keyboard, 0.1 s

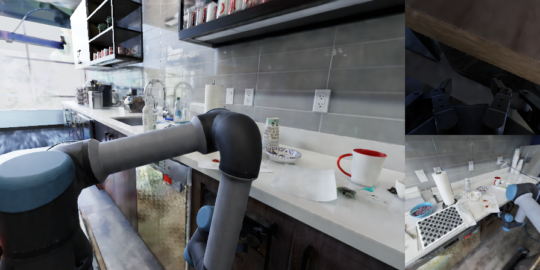R 247 530 680, 76 49 43, -63 42 65, 60. Camera 287, 1 22 98, 100 -4 0

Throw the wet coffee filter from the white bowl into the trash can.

> a2 r1 s1
